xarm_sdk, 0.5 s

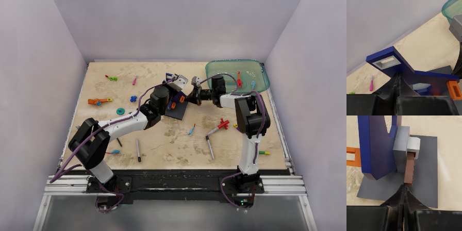R 435 -58 72, 17 95 -26, 98 -18 -3, 0. L 420 29 227, 95 -29 -13, -32 -83 -45, 0. Camera -155 12 954, 48 0 -87, 0 -100 0
right.set_servo_cartesian([434.7, -57.6, 71.7, -173.3, -74.8, 73.1])
right.set_gripper_position(0)
left.set_servo_cartesian([420.2, 28.5, 227.1, -106.4, -61.9, -92.7])
left.set_gripper_position(0)

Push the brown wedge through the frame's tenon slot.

right.set_servo_cartesian([441.2, -44.7, 80.7, -185.9, -76.2, 86.8])
left.set_servo_cartesian([406.4, 32.8, 225.0, -107.1, -61.6, -92.5])
